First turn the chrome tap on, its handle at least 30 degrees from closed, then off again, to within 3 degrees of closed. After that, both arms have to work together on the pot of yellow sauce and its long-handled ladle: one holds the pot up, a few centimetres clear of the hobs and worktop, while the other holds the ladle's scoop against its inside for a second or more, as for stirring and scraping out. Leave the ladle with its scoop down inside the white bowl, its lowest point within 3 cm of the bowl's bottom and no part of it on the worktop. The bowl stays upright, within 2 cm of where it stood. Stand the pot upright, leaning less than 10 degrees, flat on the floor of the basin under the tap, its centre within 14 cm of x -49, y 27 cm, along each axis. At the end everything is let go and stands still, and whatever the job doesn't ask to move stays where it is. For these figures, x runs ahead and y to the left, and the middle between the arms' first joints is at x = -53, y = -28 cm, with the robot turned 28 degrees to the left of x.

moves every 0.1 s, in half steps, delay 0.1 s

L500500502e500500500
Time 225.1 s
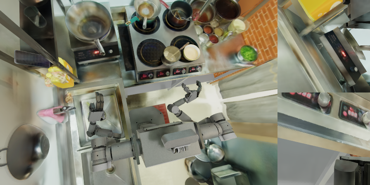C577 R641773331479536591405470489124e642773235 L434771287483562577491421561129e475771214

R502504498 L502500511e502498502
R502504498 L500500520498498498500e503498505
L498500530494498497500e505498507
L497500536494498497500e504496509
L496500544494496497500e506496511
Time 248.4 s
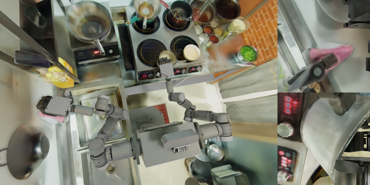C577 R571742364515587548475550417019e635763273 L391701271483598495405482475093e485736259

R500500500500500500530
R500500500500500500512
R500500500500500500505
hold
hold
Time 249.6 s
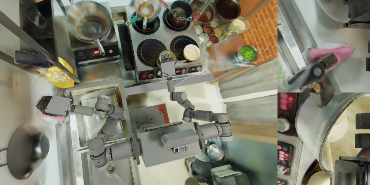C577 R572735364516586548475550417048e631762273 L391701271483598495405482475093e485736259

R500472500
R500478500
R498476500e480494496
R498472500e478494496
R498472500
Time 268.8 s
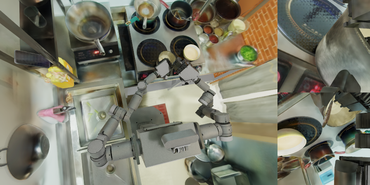C577 R595713349510571570548558434048e673757281 L572747361497595530544474586000e492728258

R504494501507504495500
hold
hold
hold
R502508509502496500500
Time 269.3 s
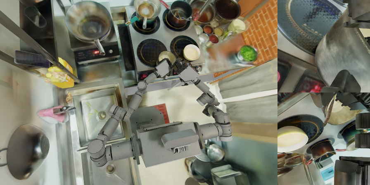C577 R596712349513568572549559436048e682752283 L572747361497595530544474586000e492728258

R505516515504494501500
R507522518504492499500e521506475
R507520518504492499500e516506479
R504520513502494500500
R504516513502496498500
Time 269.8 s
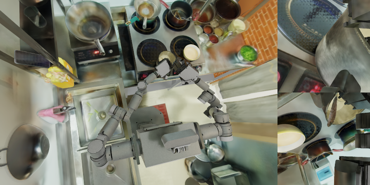C577 R597716353508565576552562442048e687752279 L572747361497595530544474586000e492728258

R502510509
R500508508502498500491
R498510510502498500491
R498512510500500500506
R499510508e494506497
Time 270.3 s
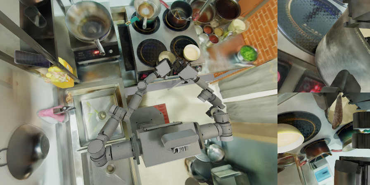C577 R597719355507564577554562443037e691751278 L572747361497595530544474586000e492728258

R499510508
R499508508
R500508508
R499506506
R499506504
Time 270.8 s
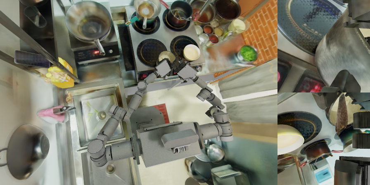C577 R597721358507564577553562443038e690751277 L572747361497595530544474586000e492728258

R499506504
R499504504
R499504504
R499504504
R499504504
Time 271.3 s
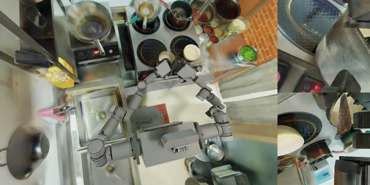C577 R597722359507564576553562443038e690751277 L572747361497595530544474586000e492728258

R499504504
R499502504
R500502502
R500504502
R499504504
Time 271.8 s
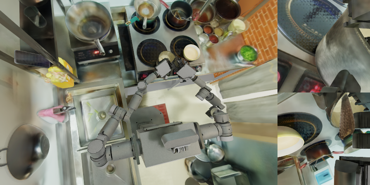C577 R597723360507564576553562443038e690751277 L572747361497595530544474586000e492728258

R499504504
R500504502
R500504502
R500502502
hold
